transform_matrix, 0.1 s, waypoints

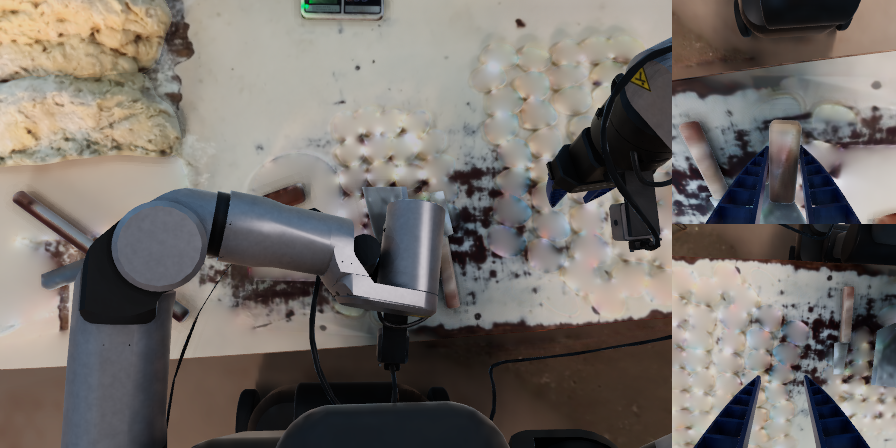R 355 -325 202, -19 -2 -98, -9 100 -1, 43. L 243 -81 52, -6 0 -100, 5 100 0, 29. Camera 188 4 892, 20 -1 -98, -3 -100 0
right matrix: -0.977 -0.094 -0.191 0.355 -0.091 0.996 -0.024 -0.325 0.193 -0.006 -0.981 0.202; gripper: 0.043
left matrix: -0.997 0.047 -0.059 0.243 0.047 0.999 0.003 -0.081 0.059 0.000 -0.998 0.052; gripper: 0.029

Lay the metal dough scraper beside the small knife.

right matrix: -0.977 -0.096 -0.190 0.355 -0.094 0.995 -0.022 -0.325 0.191 -0.004 -0.982 0.202
left matrix: -0.998 0.035 -0.056 0.244 0.035 0.999 0.001 -0.083 0.056 -0.001 -0.998 0.030; gripper: 0.000
